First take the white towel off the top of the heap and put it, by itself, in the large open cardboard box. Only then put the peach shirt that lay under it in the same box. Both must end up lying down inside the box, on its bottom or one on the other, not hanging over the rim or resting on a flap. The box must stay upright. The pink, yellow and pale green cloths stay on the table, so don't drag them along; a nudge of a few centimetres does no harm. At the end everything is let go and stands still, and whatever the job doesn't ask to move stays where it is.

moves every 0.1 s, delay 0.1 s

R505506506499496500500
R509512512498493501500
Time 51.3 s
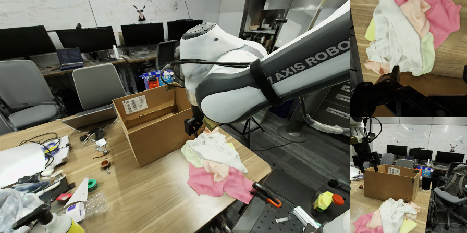C536 R519588349515596522417524450083e590478260

R516520521496488501500
R522527528494484501500
R522526529494484501500
R523528531494483501500
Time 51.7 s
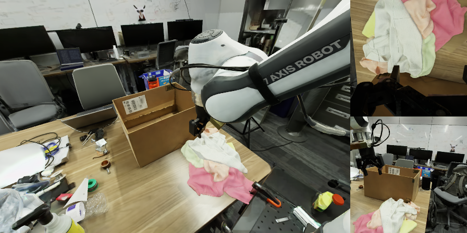C536 R523593354512597519422521441083e589477263

R522529531494482501500
R520527529494482501500
R521528529494482502500
R521529530494482502500
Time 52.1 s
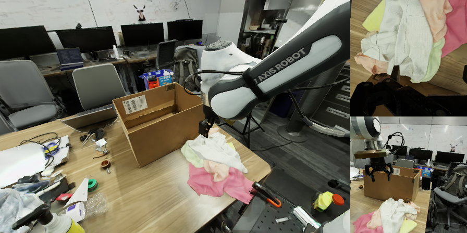C536 R530602362508598516433517427083e587478271

R519526529494483502500
R518528530494483502500
R517530532494483502500
R517530533494483502500
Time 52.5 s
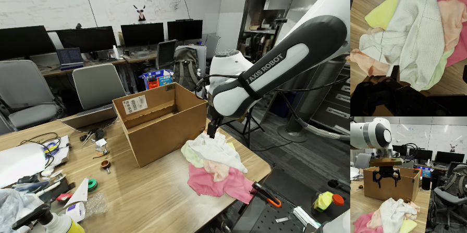C536 R537610369505599511446512416083e585479279

R514532530494484502500
R511530525495485502500
R507527521495486502500
R504523517496488502500
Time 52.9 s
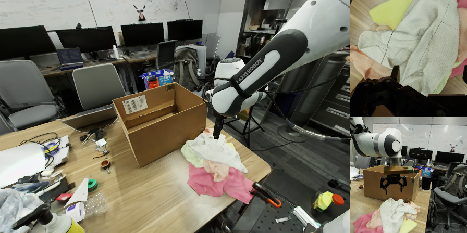C536 R542619375502600505460506409083e581481289

R503516514497491502500
R501513512498492501500
R501510509499493501500
R500509508499494502500
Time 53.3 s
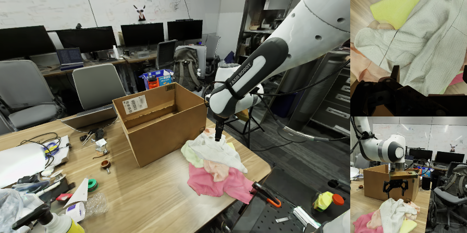C536 R543625377502600502468503405083e579483295

R500509507499494502500
R501509507498494502500
R500510507498494502500
R499507507499496502500
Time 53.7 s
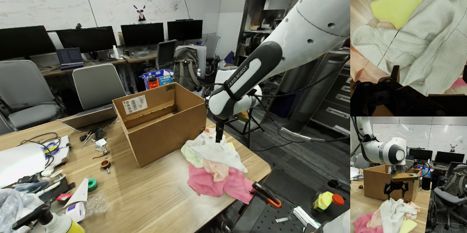C536 R543627378501600501473501404083e578484297

R499504506499497502500
R498502506
R498500505
R498499505
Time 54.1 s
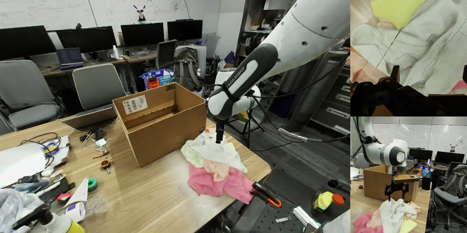C536 R544629378501600500476500403083e577485299

R498499504
R499499504
R499500503
hold
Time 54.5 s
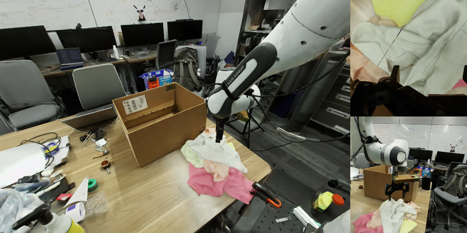C536 R543629379500600500476500403083e577485300

hold
hold
hold
hold
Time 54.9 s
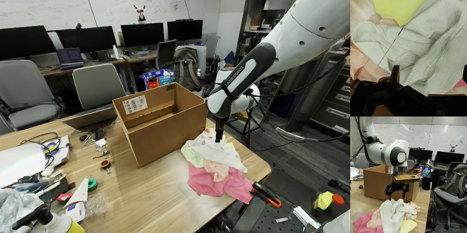C536 R543629380499600500477499403083e577486300

hold
R500509500
R500519500
R500530501
R500535501
R500534501
R500529502
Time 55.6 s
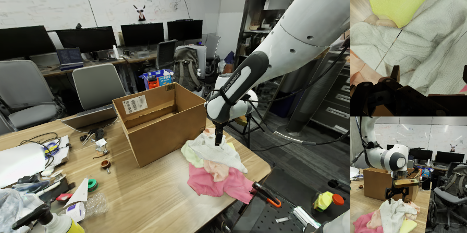C536 R543636379500600499476499403083e575488304

R499522503
R499517503
R499513503
R499511503
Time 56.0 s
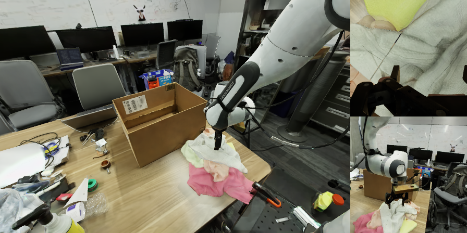C536 R543643379500600499476499403083e573491310

R499511502
R499510502
R499511501
R499508501
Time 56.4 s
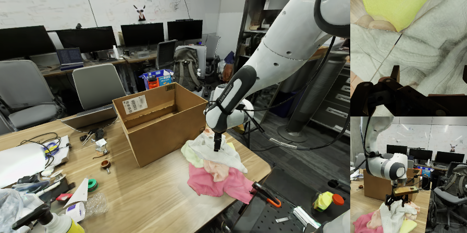C536 R543646380500600499476499403083e572493312

R499505501
R499502502
hold
hold
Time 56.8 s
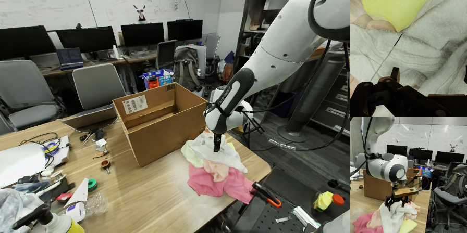C536 R543648380500600499476499403083e571494313

hold
hold
hold
R500501499500500500460
R500501499500500500460
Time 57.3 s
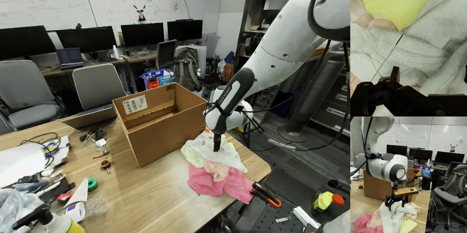C536 R543648380500600500476499403082e571494313

R501500499500500500460
R501500499500500500460
R501500499500500500460
R500500499500500500460
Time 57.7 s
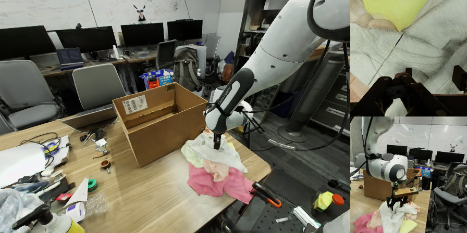C536 R543648380500600500476499403047e571494313

R500500499500500500460
R500500499500500500467
R500500499500500500476
R501500499500500499485
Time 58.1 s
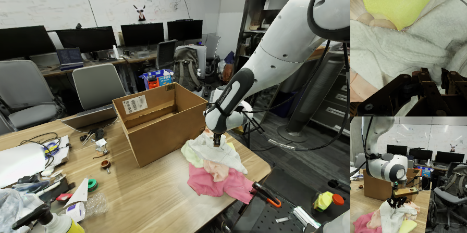C536 R543648380499600500477500403012e571494313

R501500499500500499489
R501500499500500499489
R501500499500500499489
hold
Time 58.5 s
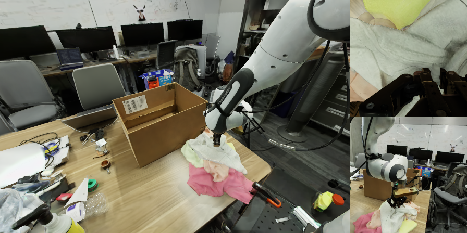C536 R543648380499600500477500403010e571494313

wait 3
R501491499
R501483499
R501469499
R502455499
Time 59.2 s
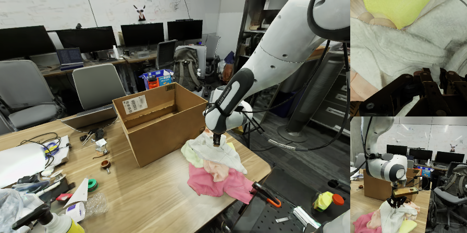C536 R542647380500600500477500403010e571494312

R502442499
R502433498
R503425497
R503420496
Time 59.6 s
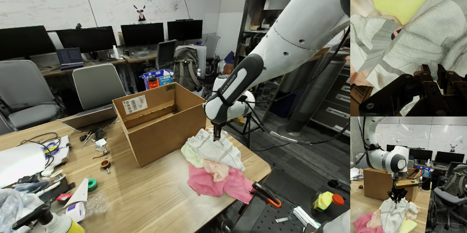C536 R542634381500600500477499403010e575488305

R503417497
R502416498
R500417500502505501490
R499418502503508502490
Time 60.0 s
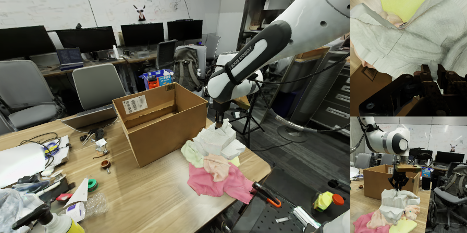C536 R542613382499600500477499403010e581482291

R498419504503511503490
R497419504503513504490
R496419506503514505490
R495420506503514506490
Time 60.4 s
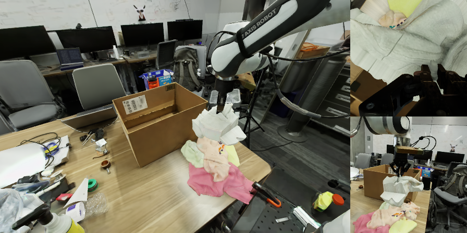C536 R541590383497600504468503405010e586478280

R494422507502514506490
R493425507502514506490
R494438506501511505490
R494451505501509505490
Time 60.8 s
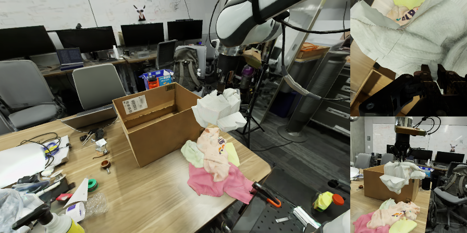C536 R540569386493599509457505410010e590477272

R496469502500506504490
R497483500499504503490
R498490499498503502490
R498493499498503501490
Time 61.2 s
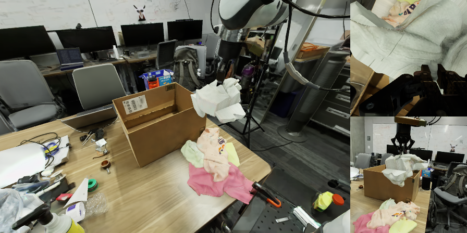C536 R539561387491599511453505412010e591477270

R498493499498502501490
R499493500
R499495501
R499498501
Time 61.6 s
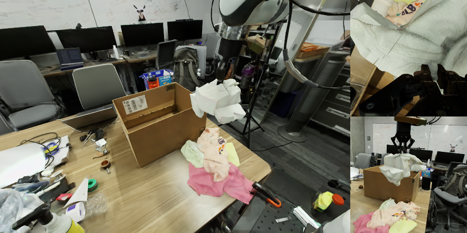C536 R539559387490599510451504413010e591477270

hold
R498502500
R499502500
hold
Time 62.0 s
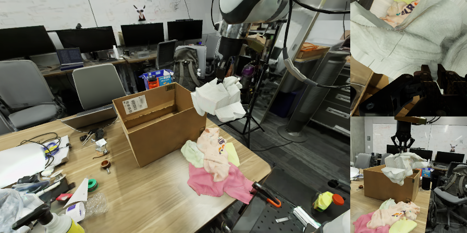C536 R539558387490599509451503413010e590477270

hold
hold
hold
hold
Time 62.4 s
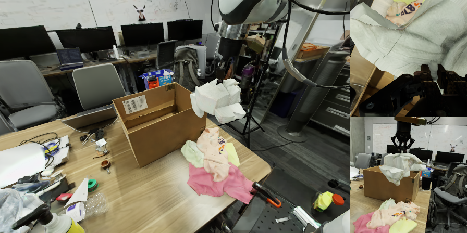C536 R539559387490599509451503413010e590477270

hold
hold
hold
hold
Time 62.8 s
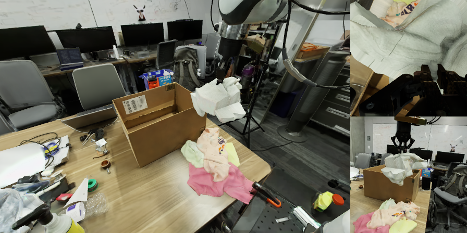C536 R539559387490599509451503413010e590477270

hold
hold
hold
hold
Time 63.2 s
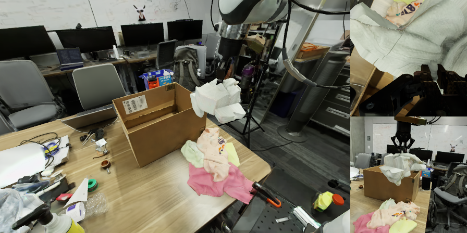C536 R539559387490599509451503413010e590477270

hold
hold
hold
hold
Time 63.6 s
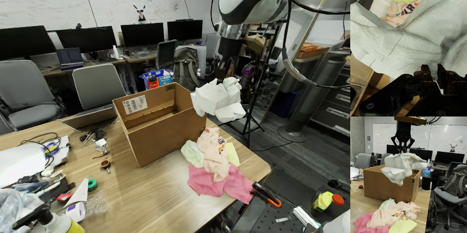C536 R539559387490599509451503413010e590477270

hold
hold
hold
hold
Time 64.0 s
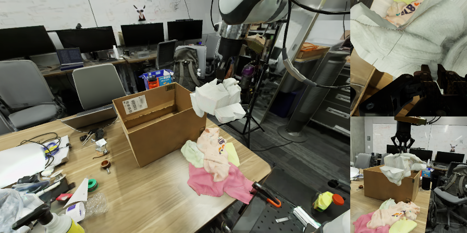C536 R539559387490599509451503413010e590477270

hold
hold
hold
hold
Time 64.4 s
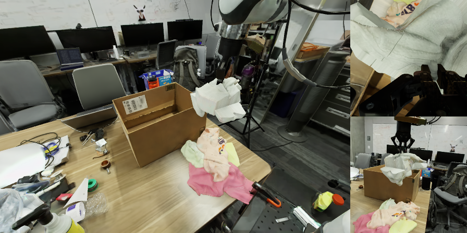C536 R539559387490599509451503413010e590477270

hold
hold
hold
hold
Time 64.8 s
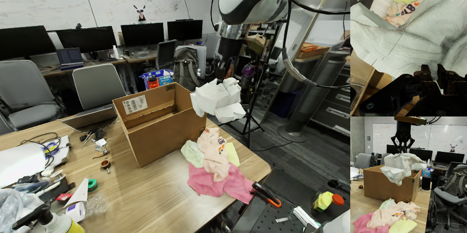C536 R539559387490599509451503413010e590477270

hold
hold
hold
hold
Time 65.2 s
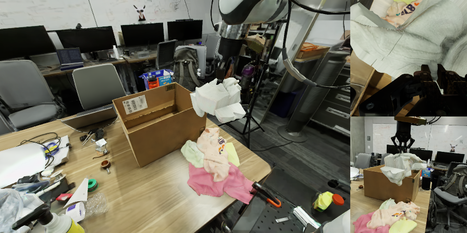C536 R539559387490599509451503413010e590477270

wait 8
R495495503501502501490
R491490507501503502490
R481482513502506503490
R471476517502509504490
R456472525502513505490
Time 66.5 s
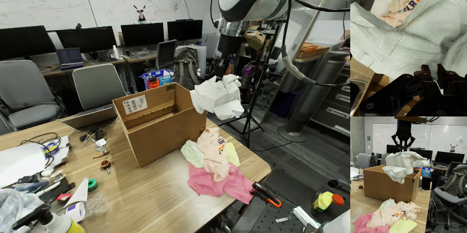C536 R537556389489599512449505414010e590477271

R445471532502515506490
R436476539502516507490
R432481544502516507490
R430490547502516507490
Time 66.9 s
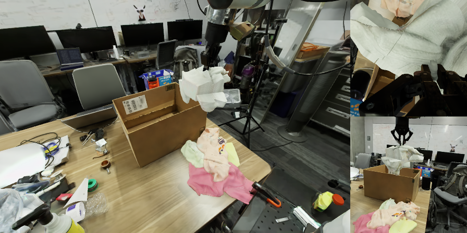C536 R523546397486597518438506422010e586478277

R429495550502516506490
R429499551502517506490
R430501552502517505490
R432508553503518505490
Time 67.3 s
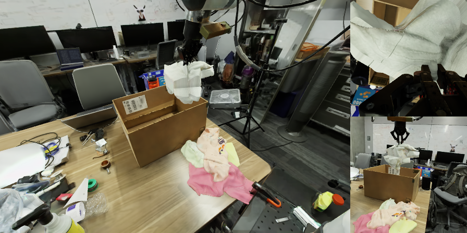C536 R503544409481595524427503432010e578482290

R433514554504519506490
R443531552503516504490
R452546549501513502490
R470561542498508500490
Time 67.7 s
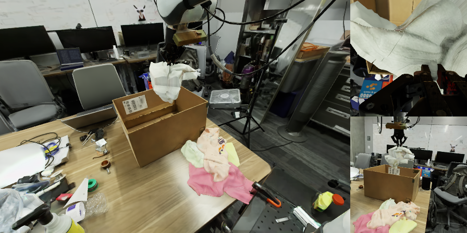C536 R486549422480593530417500444010e568490304

R483569536497506498490
R495574530497504497490
R501575525498503497490
R505574521498502497490
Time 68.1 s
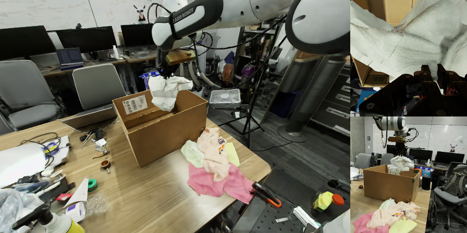C536 R481570431482595527415499447010e561500315

R506574518498502497490
R507574516497501497490
R507575515497501497490
R506571514498500497490
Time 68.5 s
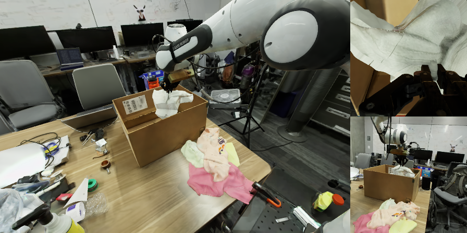C536 R482593435484596524414498449010e558508322

R505566513498500497490
R503554512499499497490
R502545511
R501535510500499498490
